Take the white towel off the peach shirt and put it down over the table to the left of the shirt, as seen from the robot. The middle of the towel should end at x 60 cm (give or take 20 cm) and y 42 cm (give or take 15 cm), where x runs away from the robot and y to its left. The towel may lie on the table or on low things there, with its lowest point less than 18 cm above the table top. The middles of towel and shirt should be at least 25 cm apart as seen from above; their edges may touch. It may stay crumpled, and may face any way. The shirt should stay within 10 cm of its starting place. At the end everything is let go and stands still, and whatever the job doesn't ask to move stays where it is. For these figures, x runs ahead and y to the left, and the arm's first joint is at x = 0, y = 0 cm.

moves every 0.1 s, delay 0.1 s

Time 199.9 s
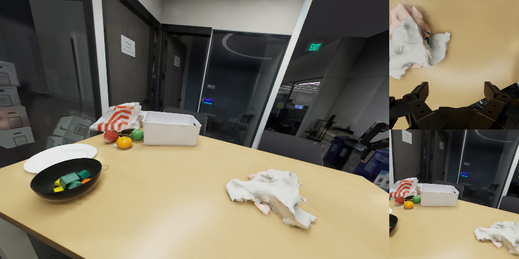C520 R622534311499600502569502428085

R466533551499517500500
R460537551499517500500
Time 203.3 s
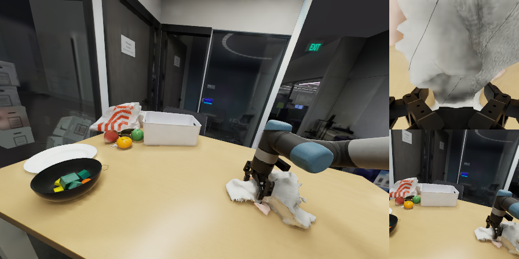C520 R577600352500600500519500402085

R500500500500500500460
R500500500500500500460
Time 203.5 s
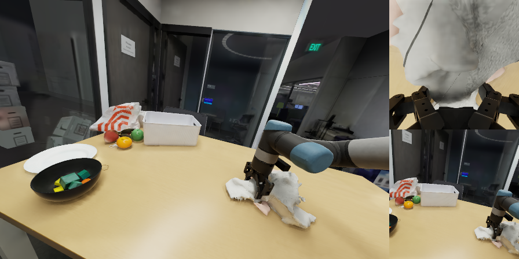C520 R577600352500600500519500402063

R500500500500500500460
R500500500500500500460
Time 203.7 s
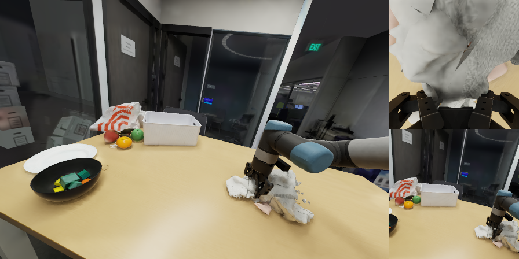C520 R577600352500600500519500402054

R500500500500500500460
R500500500500500500460
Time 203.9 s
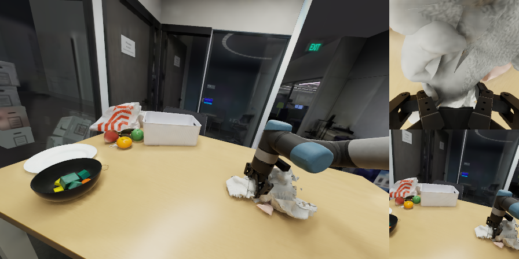C520 R577600352500600500519500402053

hold
hold
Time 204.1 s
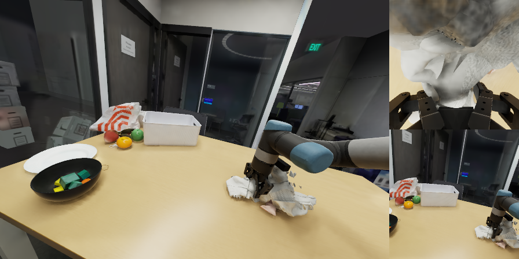C520 R577600352500600500519500402053

hold
hold
